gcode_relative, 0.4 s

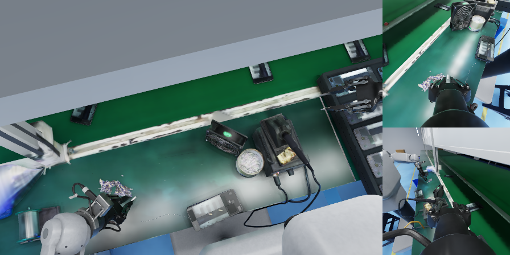R 361 -298 242, 24 77 -59, 95 -30 0, 40. L 269 296 18, 24 -41 -88, -86 -51 0, 12. Camera 135 136 1042, 29 -8 -95, -26 -97 0

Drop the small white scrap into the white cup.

T1 G91 G1 X0.0 Y0.0 Z0.0 A0.0 B0.0 C0.0 S40.2
T2 G91 G1 X1.4 Y-1.9 Z-7.8 A0.1 B0.1 C-0.1 S12.2
